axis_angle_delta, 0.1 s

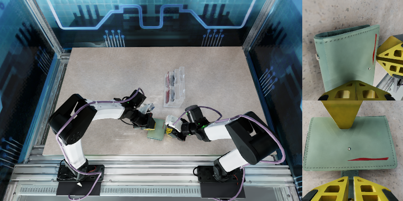R 201 -86 16, 18 73 -65, 97 -22 2, 4. L 209 -10 32, -15 -65 -74, -16 -73 67, 0. Camera -169 -12 933, 51 1 -86, 1 -100 -1

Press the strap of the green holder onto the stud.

right position: -0.3 -0.3 -0.5; rotation: -0.78 0.59 -0.21 1.8; gripper: 0.5
left position: -0.5 0.5 -0.5; rotation: 0.45 0.80 -0.39 1.1
